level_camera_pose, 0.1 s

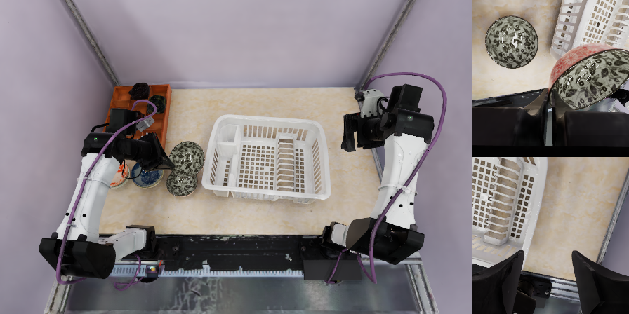R 337 670 418, -14 82 56, 98 4 19, 66. L -227 717 374, 41 84 37, 86 -49 16, 4. Camera 947, -2 87 48, 100 3 0
R584668354486582556598504519066 L443679343541584537586451516004

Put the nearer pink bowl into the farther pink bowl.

R584668355486582555598505519067 L437685341534588533584456532000
